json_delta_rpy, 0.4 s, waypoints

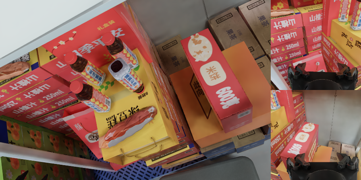R 304 -446 40, 76 32 -57, 39 -92 1, 89. L 298 455 39, 76 -30 -58, -38 -93 0, 89. Camera 76 -224 890, 42 26 -87, -20 -91 -36

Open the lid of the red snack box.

{"right": {"position": {"x": 0.9, "y": 26.1, "z": -21.4}, "rotation": {"roll": 1.1, "pitch": -2.8, "yaw": 0.4}, "grip": 0.43}}
